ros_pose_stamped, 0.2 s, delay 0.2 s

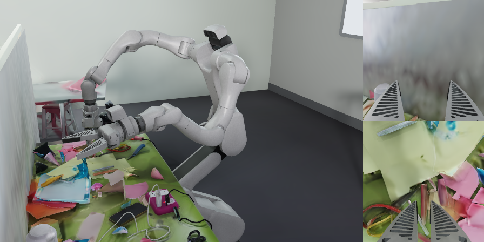R 425 -232 43, 0 0 -100, 94 -33 0, 31. L 610 391 328, 98 19 -11, 20 -98 8, 119. Base. Camera 741 1530 821, -40 -85 -34, -91 42 0
right_pose: {position: {x: 0.4251, y: -0.2317, z: 0.0430}, orientation: {x: 0.816, y: 0.578, z: 0.000, w: 0.001}}
right_gripper: {position: 0.0310}
left_pose: {position: {x: 0.6096, y: 0.3912, z: 0.3282}, orientation: {x: -0.738, y: -0.101, z: -0.666, w: 0.038}}
left_gripper: {position: 0.1186}
base: {forward: 0.0000, left: 0.0000, turn_left: 0.000}

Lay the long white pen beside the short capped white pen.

right_pose: {position: {x: 0.4241, y: -0.2319, z: 0.0288}, orientation: {x: 0.821, y: 0.571, z: -0.003, w: -0.002}}
right_gripper: {position: 0.0325}
left_pose: {position: {x: 0.6096, y: 0.3912, z: 0.3282}, orientation: {x: -0.737, y: -0.101, z: -0.667, w: 0.039}}
base: {forward: -0.0002, left: -0.0003, turn_left: 0.000}
